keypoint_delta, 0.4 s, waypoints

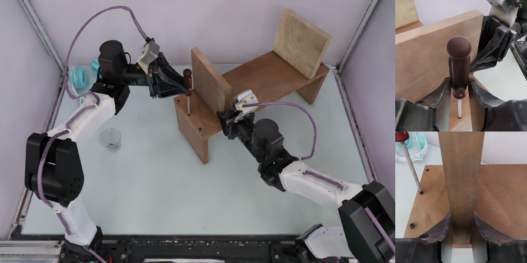R 56 721 528, -52 2 85, 85 -1 52, 19. L -49 632 555, 100 -1 -7, -7 -1 -100, 22. Camera 949, -2 84 54, 100 2 0

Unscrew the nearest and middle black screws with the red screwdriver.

R500500500516500510484500490 L502502493502502534497502490
